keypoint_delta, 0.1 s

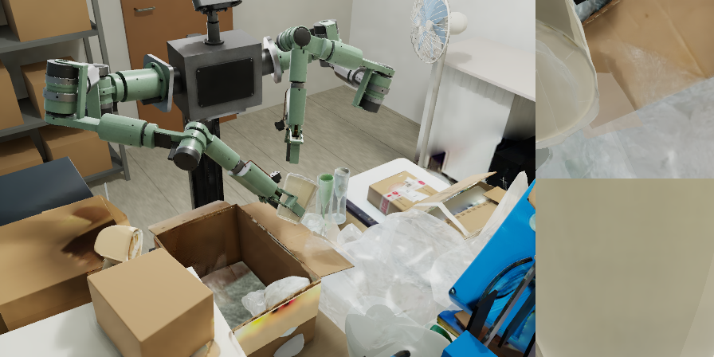R 65 816 1042, 69 72 5, 51 -43 -75, 72. L 65 742 1163, -6 87 -49, -7 48 87, 73. Camera 1188, 0 56 83, 100 0 0

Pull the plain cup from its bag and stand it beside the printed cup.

R500500500520483470480517529 L481487472547496475528471479
